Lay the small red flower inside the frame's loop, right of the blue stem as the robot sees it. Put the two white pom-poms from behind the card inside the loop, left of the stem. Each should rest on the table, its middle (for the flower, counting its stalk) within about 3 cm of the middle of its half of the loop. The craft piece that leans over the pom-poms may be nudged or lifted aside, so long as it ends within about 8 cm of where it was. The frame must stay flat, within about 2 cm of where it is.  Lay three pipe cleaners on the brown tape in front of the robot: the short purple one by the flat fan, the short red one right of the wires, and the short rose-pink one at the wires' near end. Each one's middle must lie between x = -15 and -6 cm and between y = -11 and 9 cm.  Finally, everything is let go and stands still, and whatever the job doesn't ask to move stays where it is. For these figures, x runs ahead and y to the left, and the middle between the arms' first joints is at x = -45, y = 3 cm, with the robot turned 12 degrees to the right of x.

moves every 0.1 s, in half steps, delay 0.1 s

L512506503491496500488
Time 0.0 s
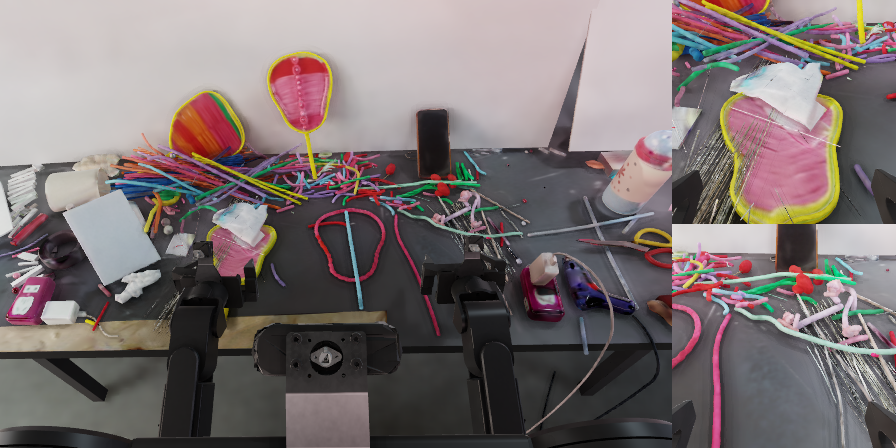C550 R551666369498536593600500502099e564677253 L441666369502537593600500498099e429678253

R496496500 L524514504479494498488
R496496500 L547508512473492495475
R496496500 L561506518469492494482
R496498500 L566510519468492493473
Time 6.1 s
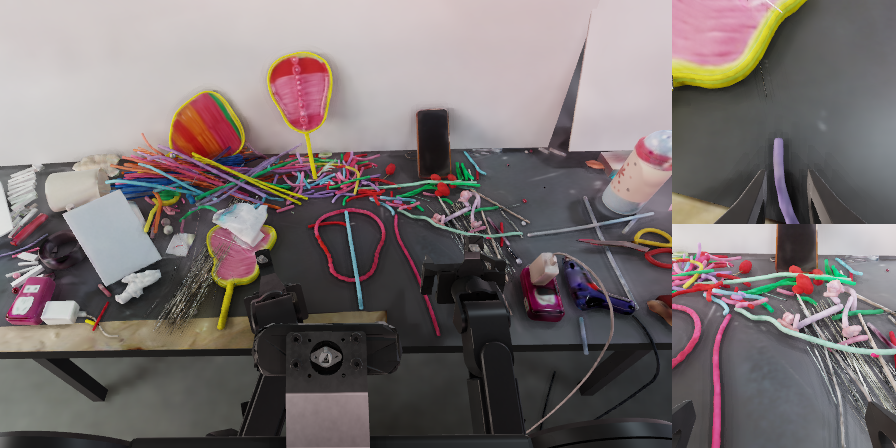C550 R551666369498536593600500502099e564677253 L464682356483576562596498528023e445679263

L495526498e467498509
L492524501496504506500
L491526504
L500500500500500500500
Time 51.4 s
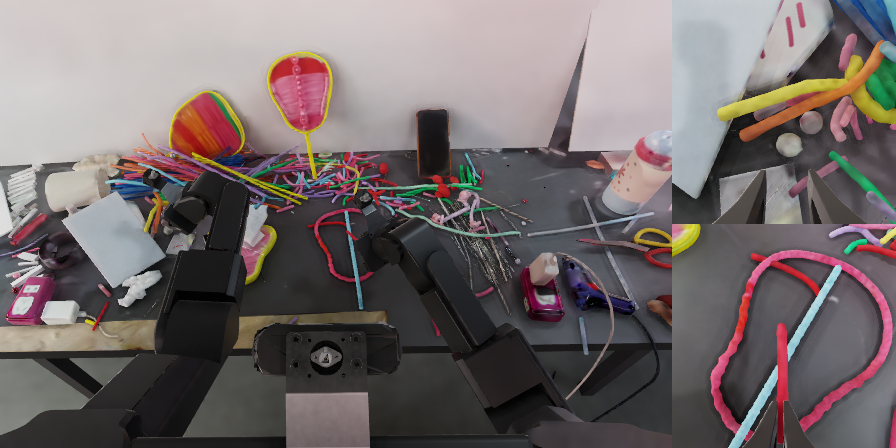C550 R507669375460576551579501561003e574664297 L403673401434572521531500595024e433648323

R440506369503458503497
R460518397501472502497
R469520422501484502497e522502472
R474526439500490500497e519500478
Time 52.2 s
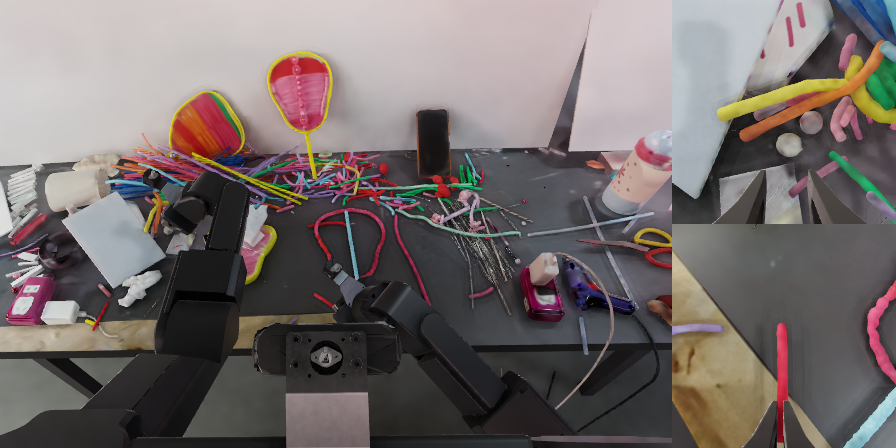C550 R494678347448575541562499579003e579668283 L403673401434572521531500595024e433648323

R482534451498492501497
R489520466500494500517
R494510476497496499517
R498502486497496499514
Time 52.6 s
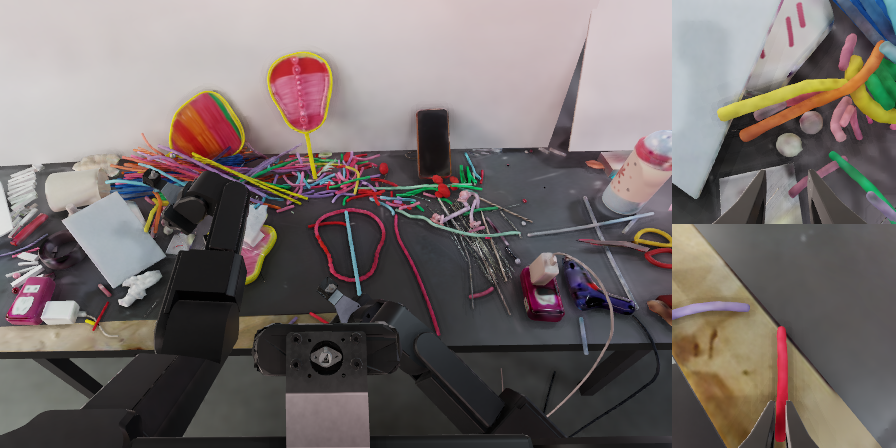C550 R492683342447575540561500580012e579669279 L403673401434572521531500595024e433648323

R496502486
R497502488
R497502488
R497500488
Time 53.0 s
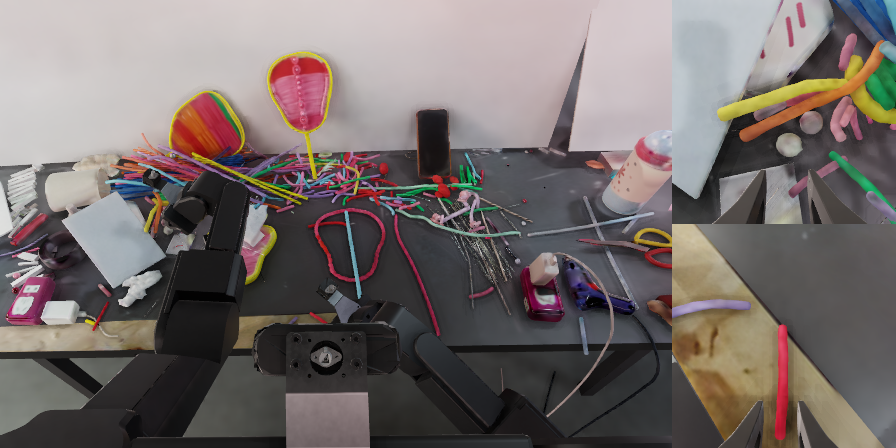C550 R492683342448575540560500580020e579669279 L403673401434572521531500595024e433648323

R497498493
R498498495
R502480495
R506460493
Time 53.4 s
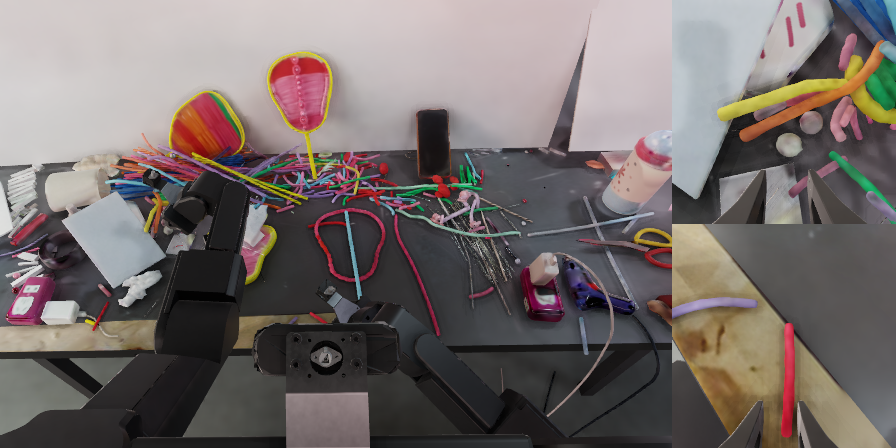C550 R492683340447576538559500581020e579669279 L403673401434572521531500595024e433648323

R505442498
R508434503505502502500
R508450512506502504500
R504466518509502505500e506490519
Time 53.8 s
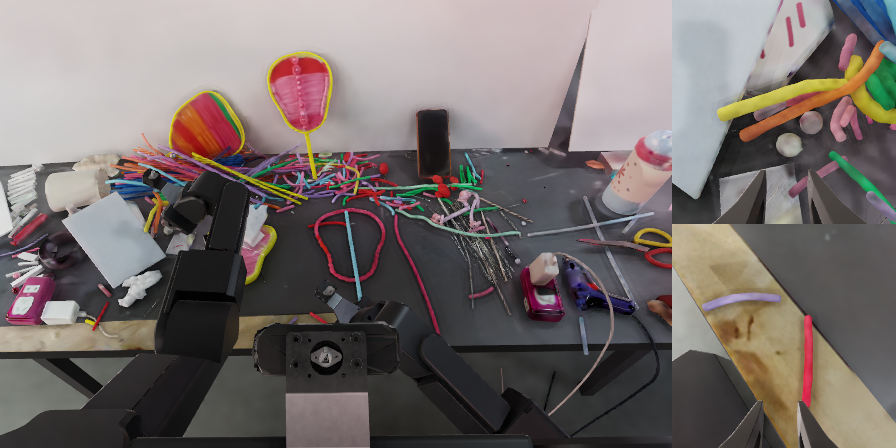C550 R492676336447577536557502582020e579669279 L403673401434572521531500595024e433648323

R506486517504504500500e507492515
R505490515
R499490512
R498490510
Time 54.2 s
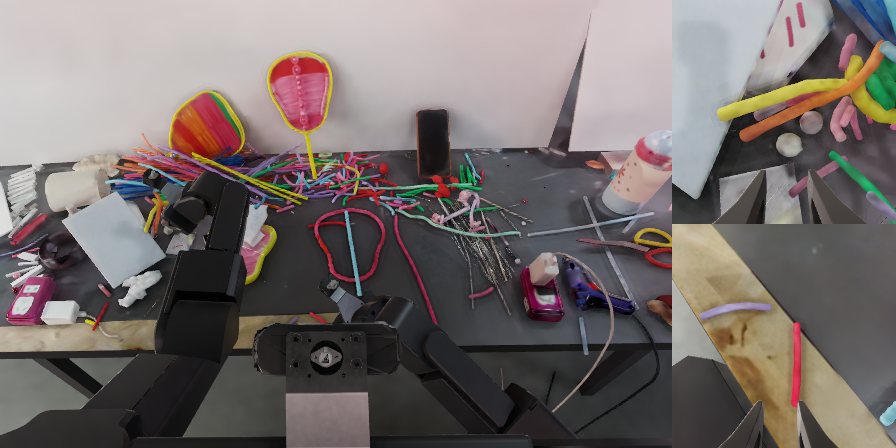C550 R493674338447576538559501581020e580668281 L403673401434572521531500595024e433648323

R497492508
R498494505
hold
hold
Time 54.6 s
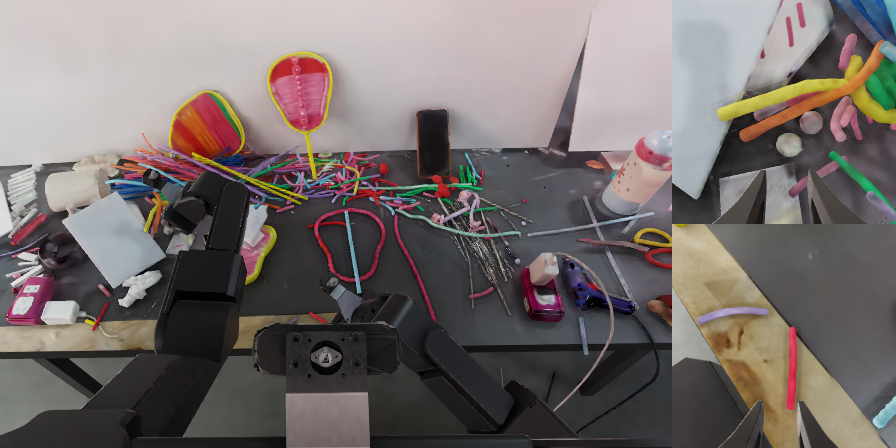C550 R493673339447576539559500581020e580668282 L403673401434572521531500595024e433648323

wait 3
R501502506e499500503
R503504527502506499500e495498509
R510510557502512499500e489498520
R516516587501520497500e483496530
R526522616501526497500e476494539
R534518636503530497500e473490547
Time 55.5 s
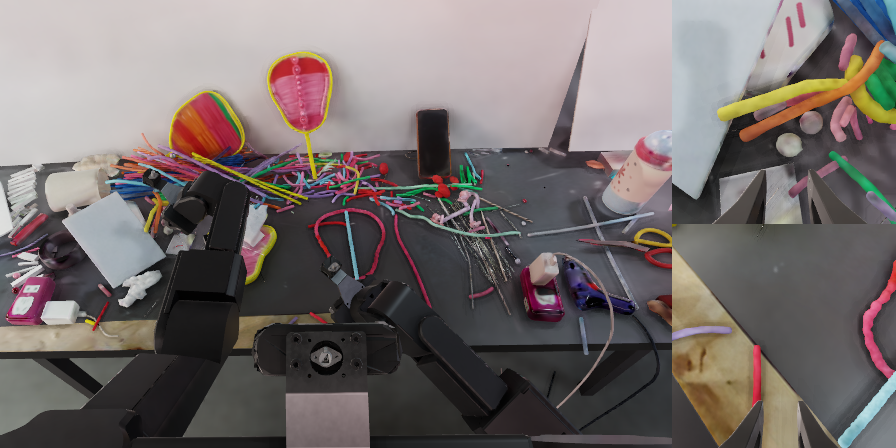C550 R494674349451575545565497576020e578667287 L403673401434572521531500595024e433648323

R546520650500536496500e470486555
R550518658499536498500e466484560
R558518661500538500500e463480563
R565518657498540501500e461474564
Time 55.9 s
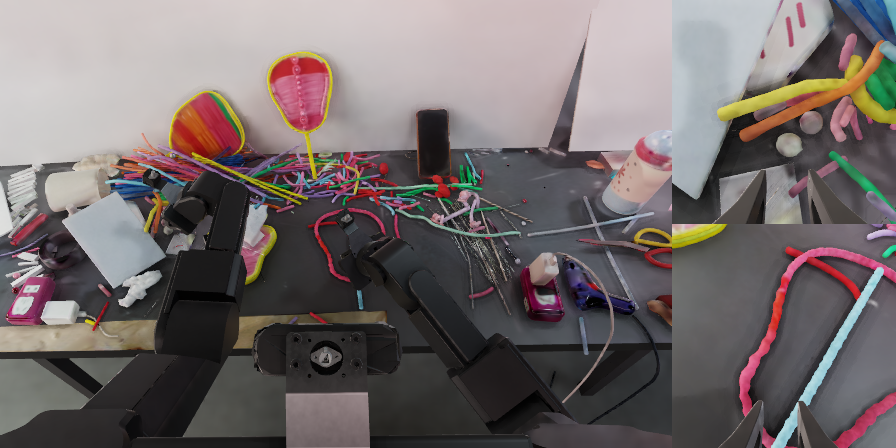C550 R502674378463573557580493560020e573663298 L403673401434572521531500595024e433648323

R568518649496540500500e460468567
R566516641494538501500e456464568
R561516630493536503500e456458568
R557518615491534504500e455456565
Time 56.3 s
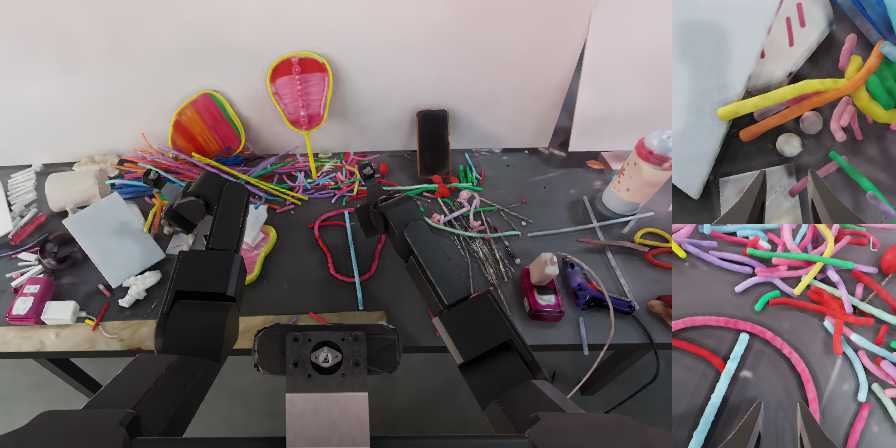C550 R514673408478572566592493538020e565657311 L403673401434572521531500595024e433648323

R551522598488530503500e457454559
R539522581488528508500e457452555
R528524566487524506500e459450550
R518526553486520504500e461452544
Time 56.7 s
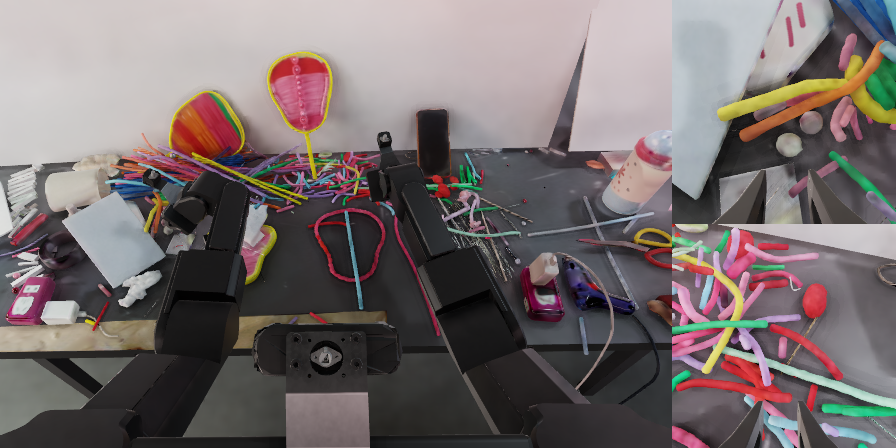C550 R523672428489573568598496520020e557647323 L403673401434572521531500595024e433648323

R507526539486516504500e463454539
R499526527487512506500e467458533
R495528518489510505500e472466526
R493526510488508503500e476470520
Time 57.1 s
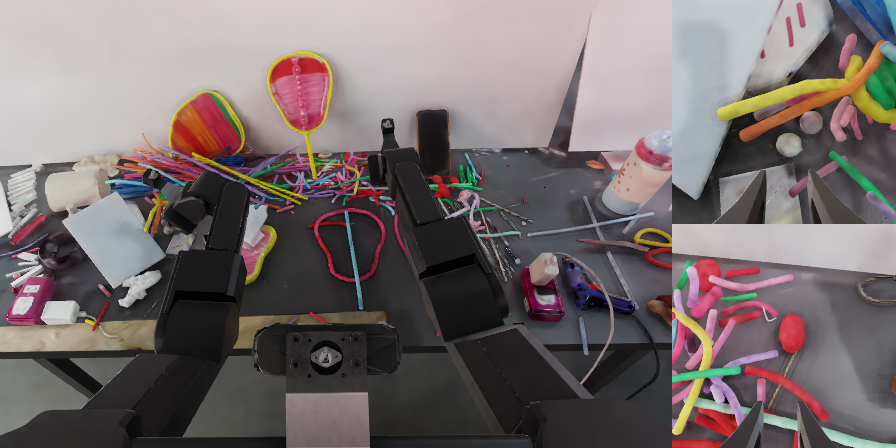C550 R524673437495576565599498510020e551638331 L403673401434572521531500595024e433648323

R492522501490504502500e482478513
R490518498493502503500e488490508
R496518495495502504500e492498501
R496516495
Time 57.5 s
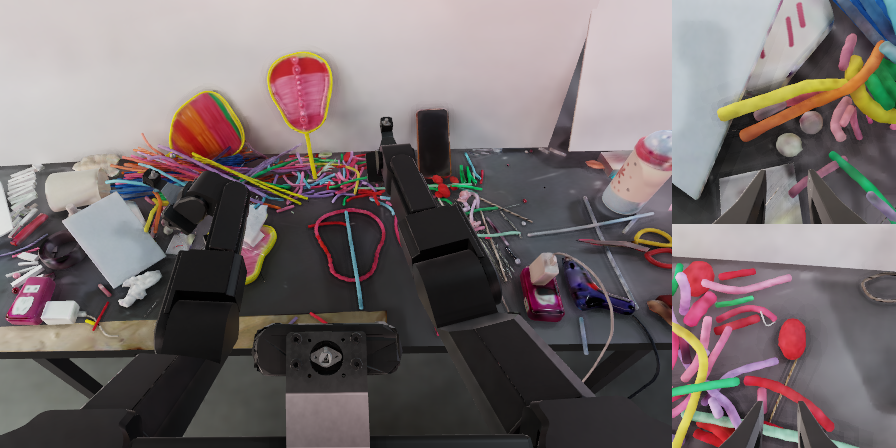C550 R524674439496578563600499508020e548633334 L403673401434572521531500595024e433648323

R494514496
R494514496
R496508495
hold
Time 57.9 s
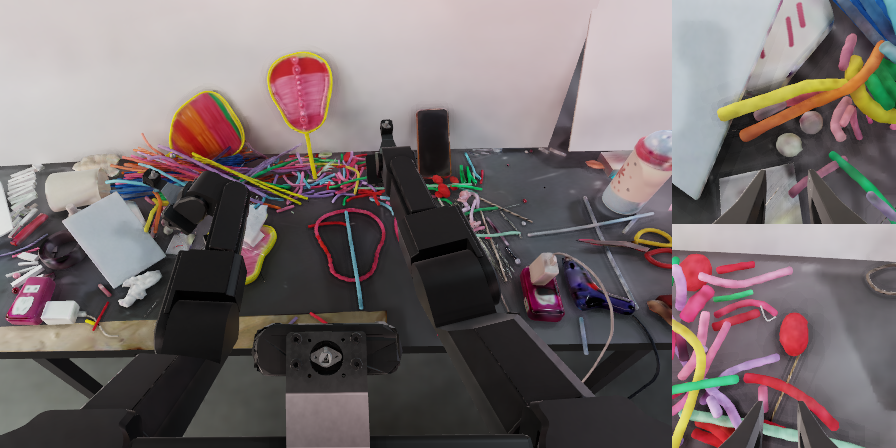C550 R523676438496578562600500507020e548634334 L403673401434572521531500595024e433648323

hold
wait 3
R497510499500506500500
R496516500502510499500
R488520497500510500495
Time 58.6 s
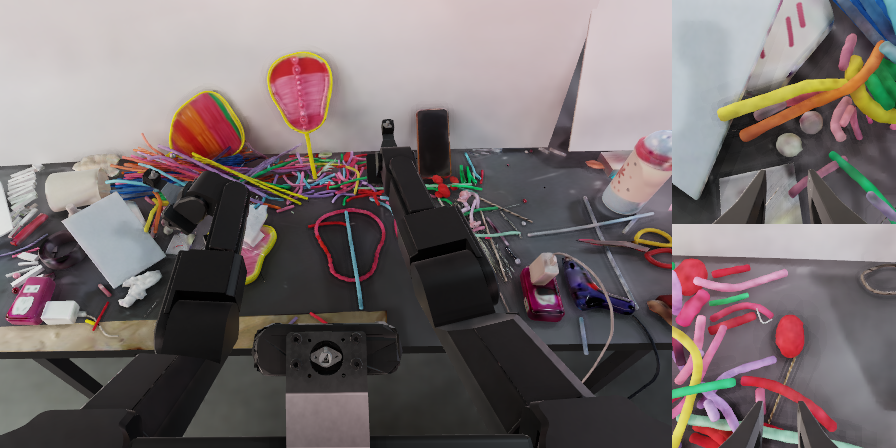C550 R524676439497578563600500504020e547634334 L403673401434572521531500595024e433648323

R489522496500510500495
R496516500
R500510500
R504508500
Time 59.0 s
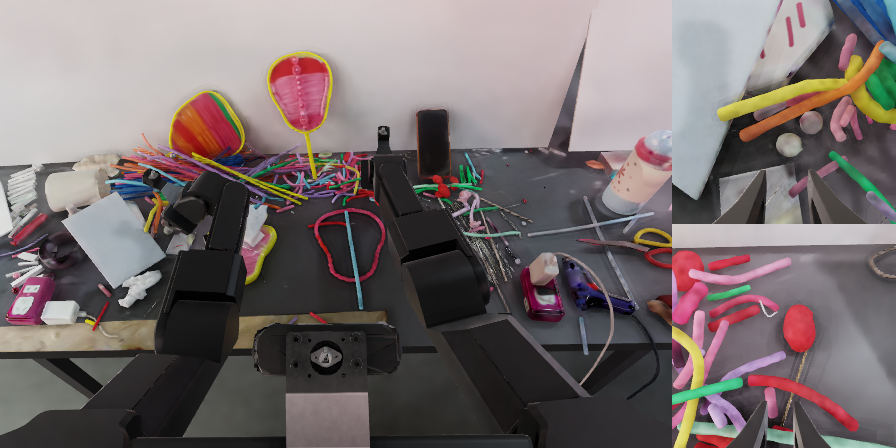C550 R522680438501577564600500499015e544634334 L403673401434572521531500595024e433648323

R503508501
R502514499
R502516499
R500514500
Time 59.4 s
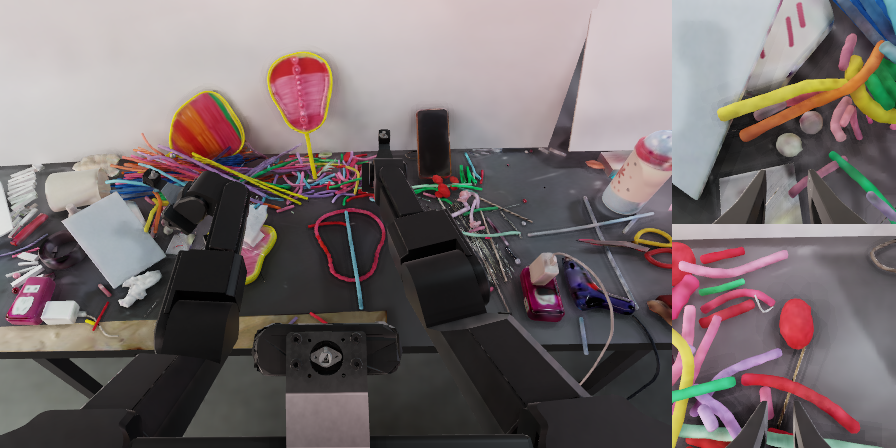C550 R522682438501577564600500498015e544633334 L403673401434572521531500595024e433648323

R500512500
R500514500
R500518500e501478513
R499518498
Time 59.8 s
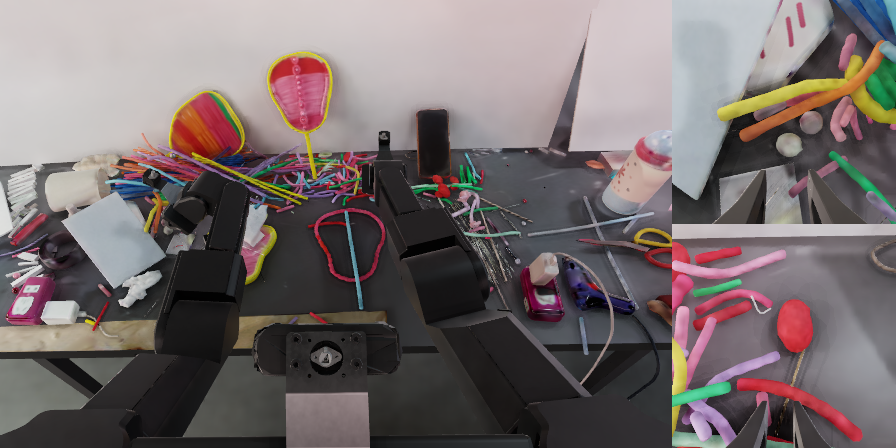C550 R522683439501576565600501497015e544632335 L403673401434572521531500595024e433648323

R505516498496498495500
R505514496
R504514494
R504512494
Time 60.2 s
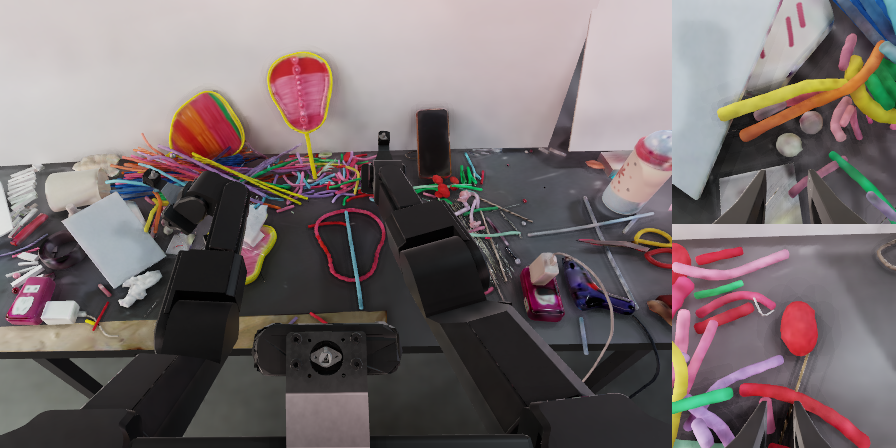C550 R522684440501576564600501498015e543628337 L403673401434572521531500595024e433648323

R504514494
R504512494
R505510496
R504506498
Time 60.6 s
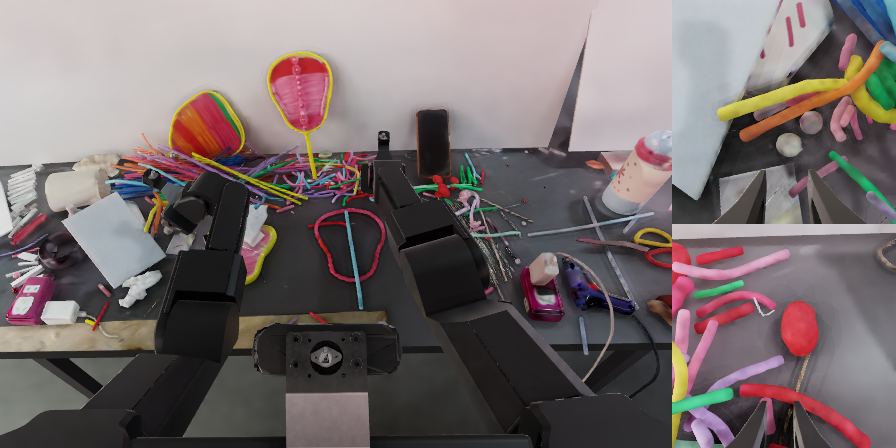C550 R522684440501577564600501498015e543628337 L403673401434572521531500595024e433648323

R504506498
R504504498
R503504497
R501504497
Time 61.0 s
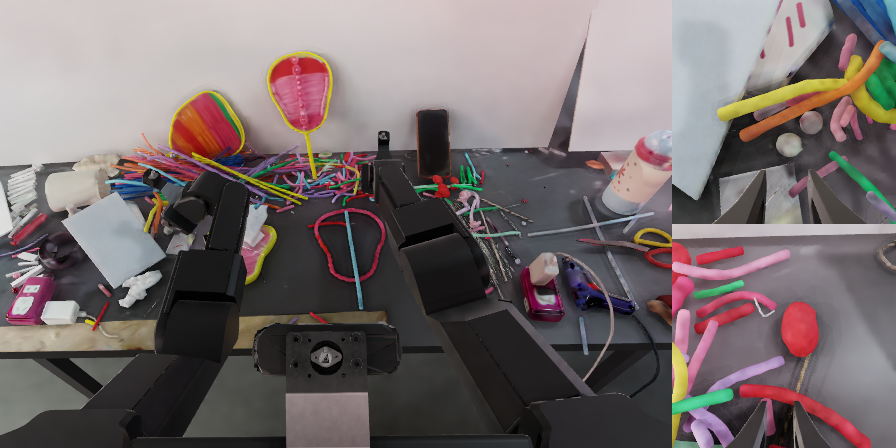C550 R522684440501577564600501498015e543627337 L403673401434572521531500595024e433648323

R499504498
R499504498
hold
R499504498
R499506498
R498508496
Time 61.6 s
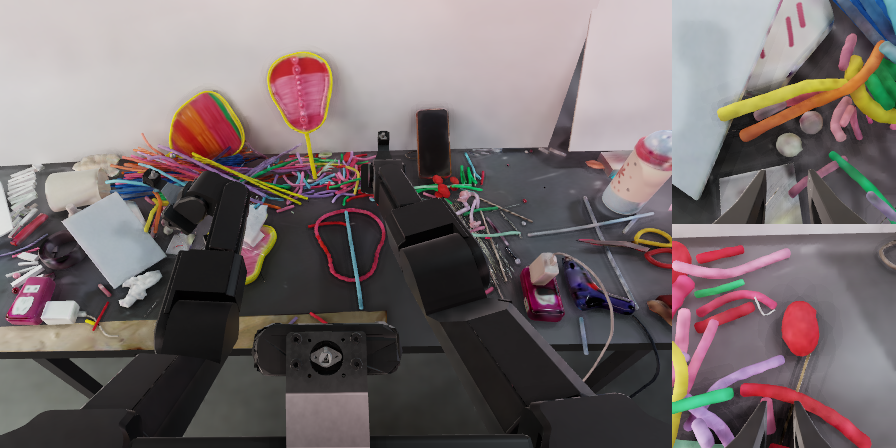C550 R522684440501577564600501498015e543627337 L403673401434572521531500595024e433648323

R500510496
R500510496
R502512495500500500495
R503510497500500500495
R502510495498500501494
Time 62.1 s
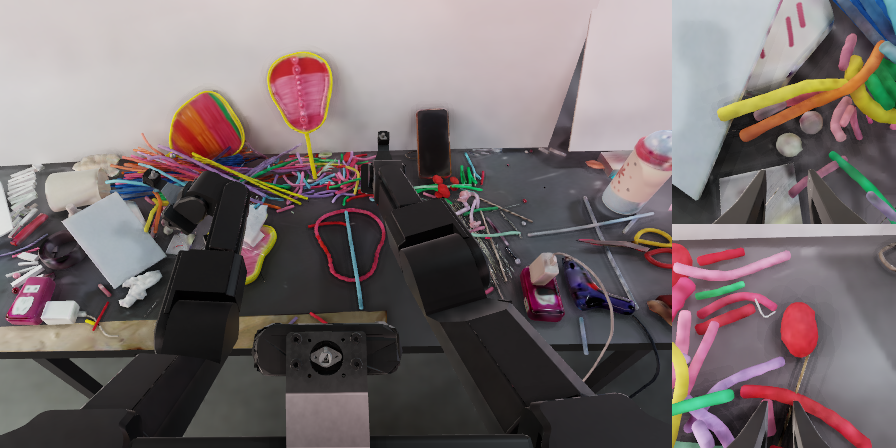C550 R522684440501576565600501498013e543628337 L403673401434572521531500595024e433648323

R502512495497500499495
R502510495497500499489
R503512492497500499490
R500514491
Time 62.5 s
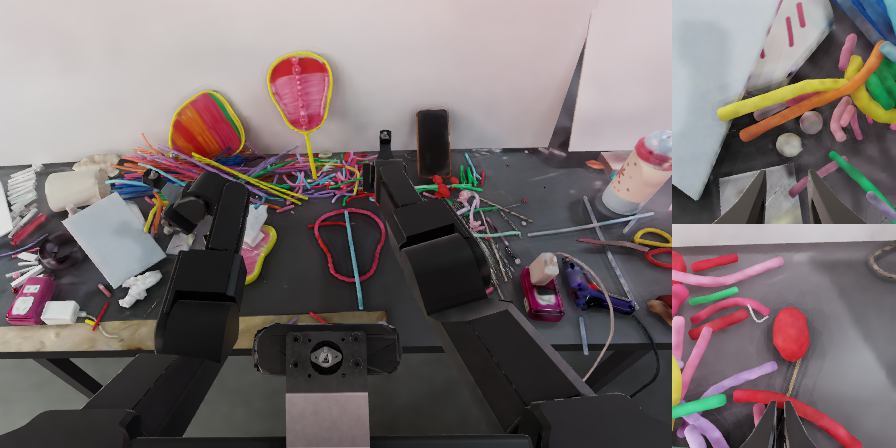C550 R523683440501576566600500497003e544628337 L403673401434572521531500595024e433648323

R498516490
R498516490
R498516490
R498516490
R499516492
R498516490
R498516490
R496516491e500498500
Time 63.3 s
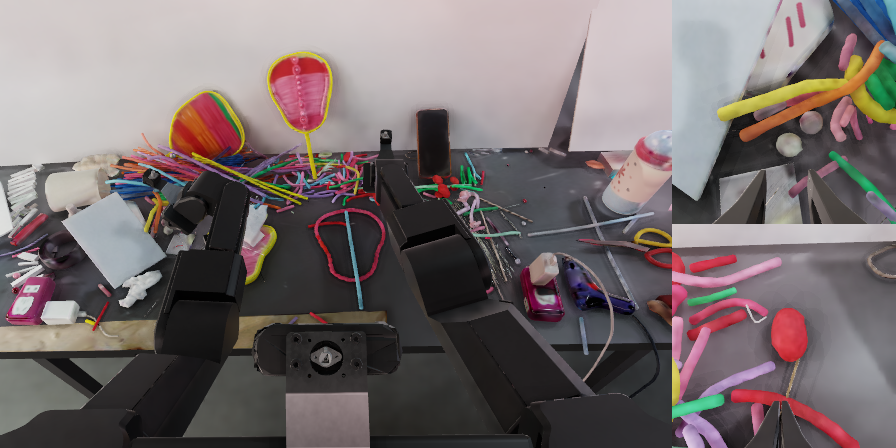C550 R523683440501575566600500497001e544628337 L403673401434572521531500595024e433648323

R499516492
R499516492
R499516492
R498516490
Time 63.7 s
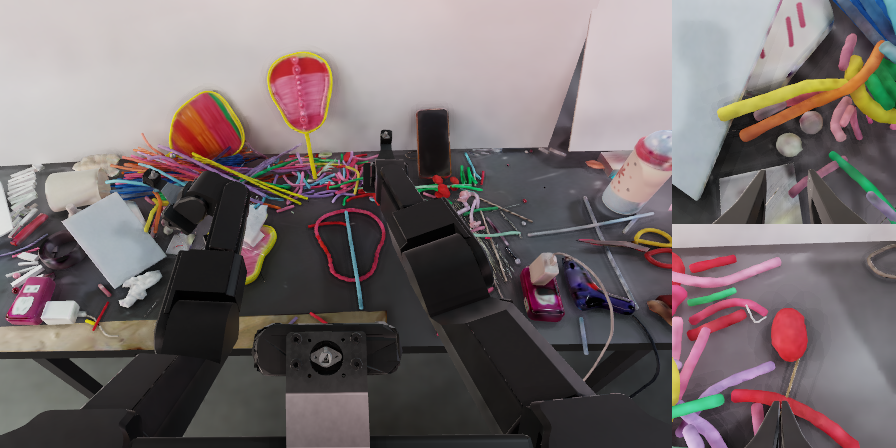C550 R523683440501575566600501497001e544628337 L403673401434572521531500595024e433648323

R498510490
R496506491
R497500493498500501514
R496496495497500499507
R497492499501500502507
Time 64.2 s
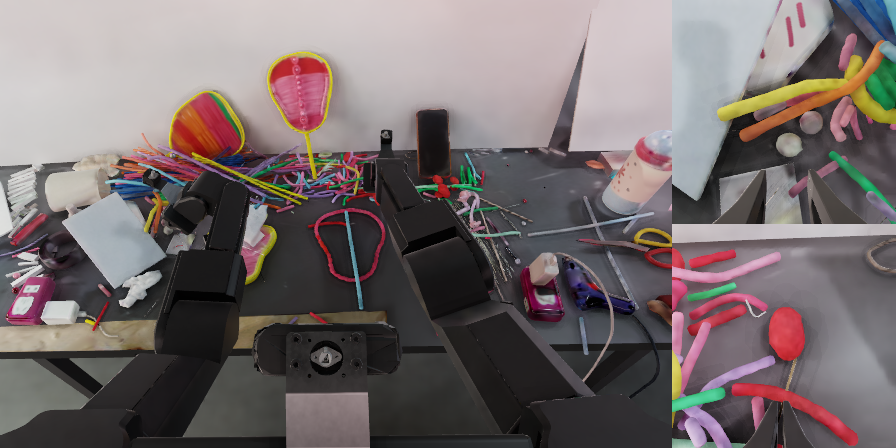C550 R523683439501577564600501497006e545629337 L403673401434572521531500595024e433648323

R498484501502498504500
R499486503500502515500
R500488504499506527500
R499484507500508533500
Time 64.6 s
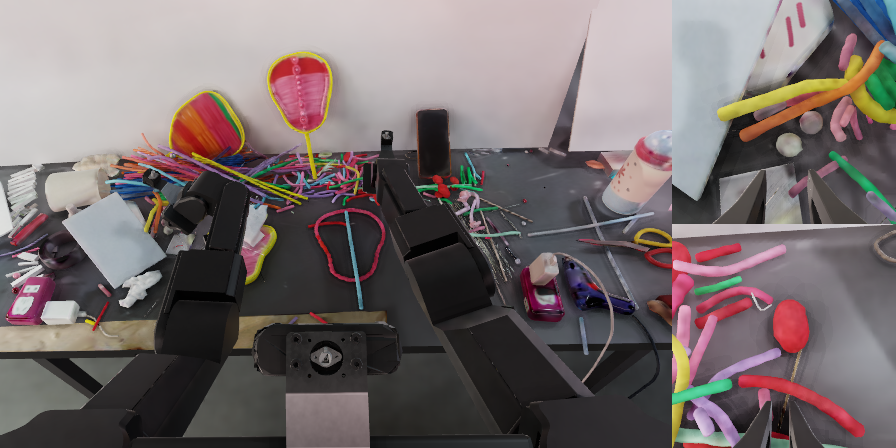C550 R522683438497578563600507496010e546631335 L403673401434572521531500595024e433648323

R499482507502508532500
R501486506502506523500
R501486506502504514500
R501486508503502507500
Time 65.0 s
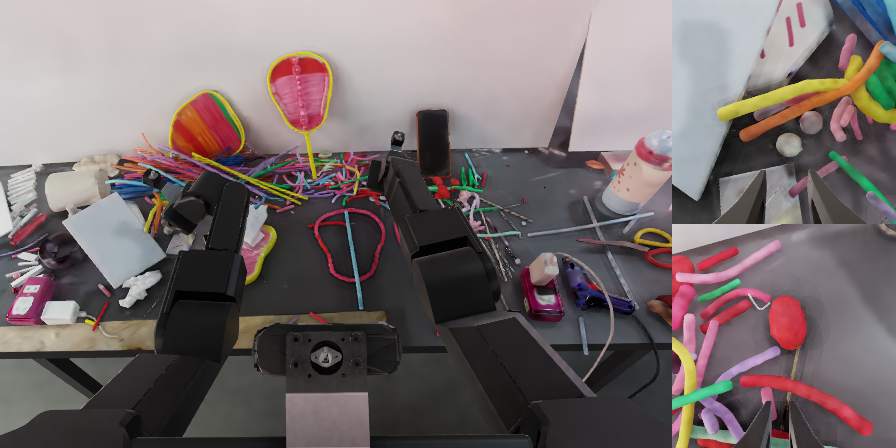C550 R522683438486578561597524492010e548633335 L403673401434572521531500595024e433648323

R501486506
R502486505
R501488506
R501488508e504492505
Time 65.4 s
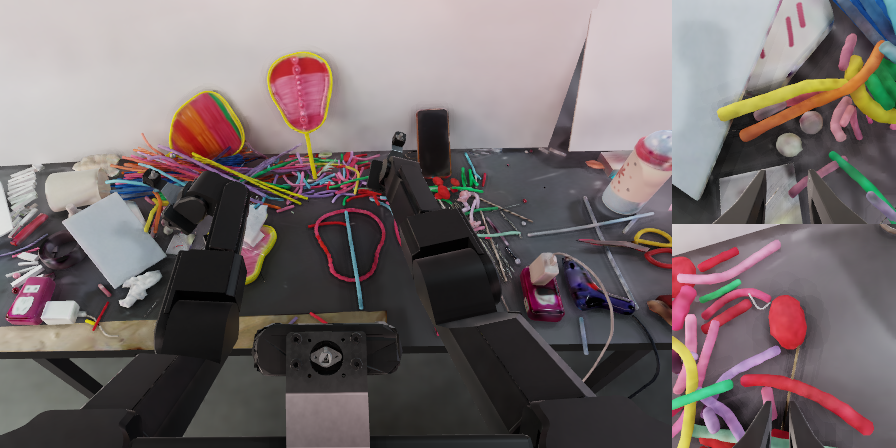C550 R522683438485577562596525492010e548633334 L403673401434572521531500595024e433648323

R501488508
R501484508
R501484508
R501486506
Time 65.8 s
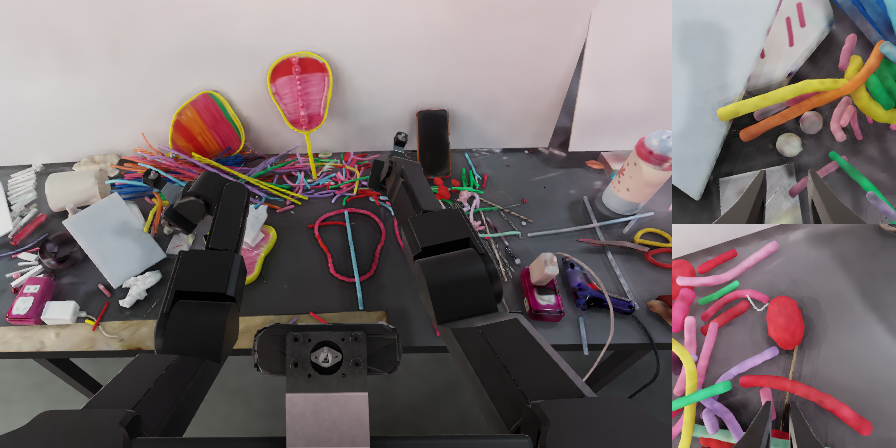C550 R522683438484577562596527491010e549633334 L403673401434572521531500595024e433648323

R500490504
R500492504
R500494504
hold
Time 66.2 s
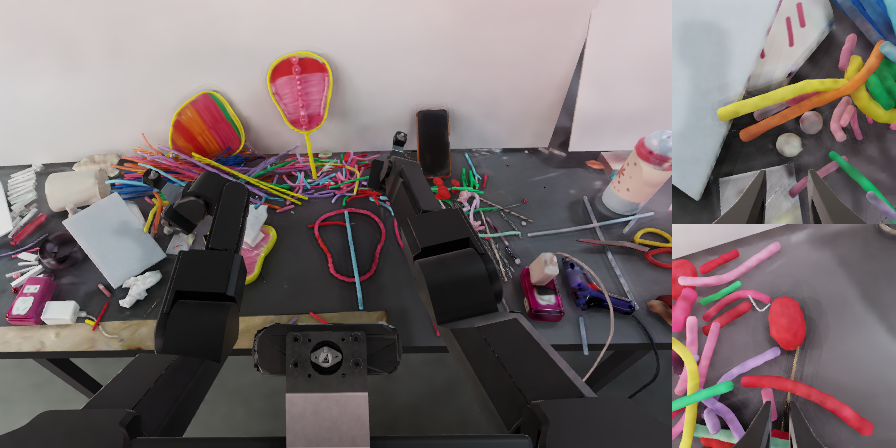C550 R522683438484577562596527492010e549633334 L403673401434572521531500595024e433648323

hold
R501496502
R501496502
hold
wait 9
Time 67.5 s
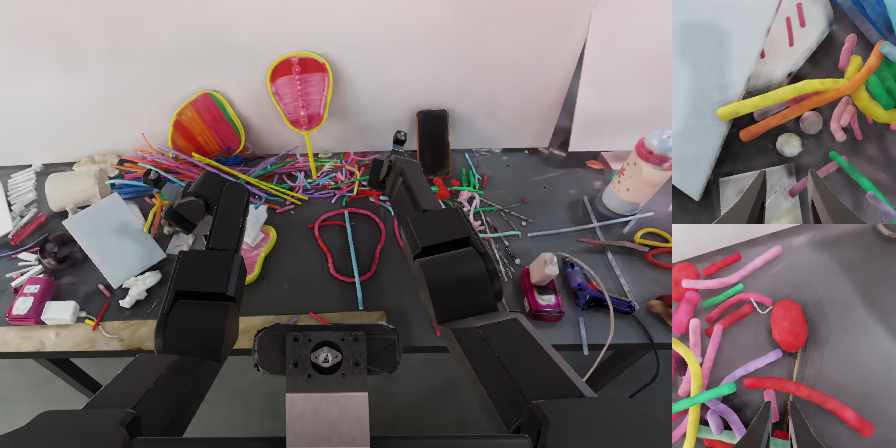C550 R522682438484577562596527492010e549633334 L403673401434572521531500595024e433648323

hold
R502500499500500500507
R503500501500500500507
R505500502
R509504500
R507506501
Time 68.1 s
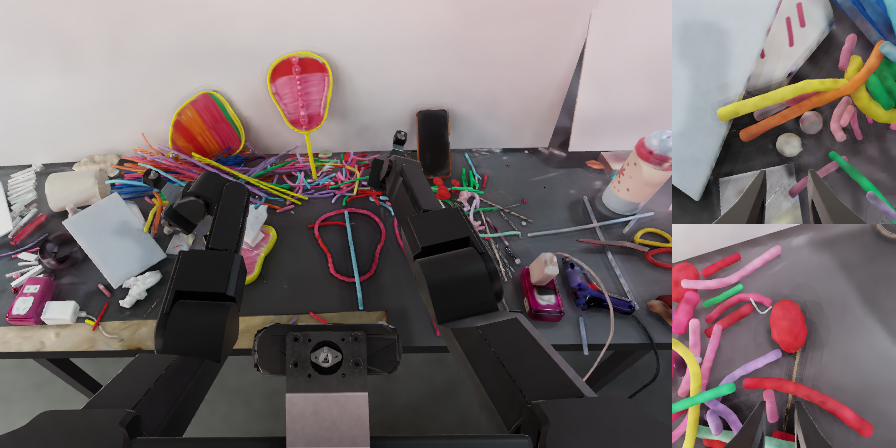C550 R522682438484577562596527492016e549633334 L403673401434572521531500595024e433648323

R504510500
R502514499
R501518497
R501518497
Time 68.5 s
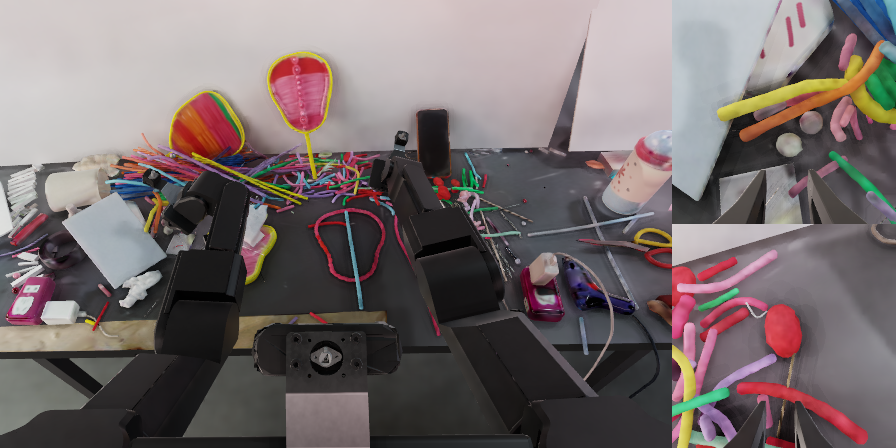C550 R523683439484576563596527492016e549632335 L403673401434572521531500595024e433648323

R501520497
R500522496
R500524496
R501524493
